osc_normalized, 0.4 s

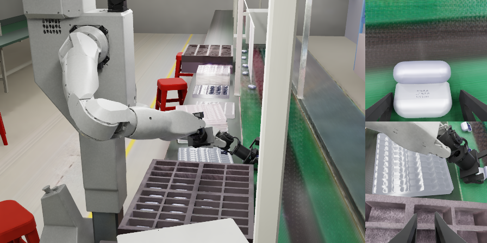R 458 -102 184, 14 78 -61, 98 -2 20, 20. L 722 100 -5, 86 -12 -49, -14 -99 1, 75. Camera 547 -1749 877, -10 93 -34, 99 11 0

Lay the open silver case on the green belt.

[0.000, 0.000, 0.000, 0.000, 0.000, 0.000, 0.56, -0.073, 0.029, 0.117, 0.002, 0.018, 0.015, -0.81]
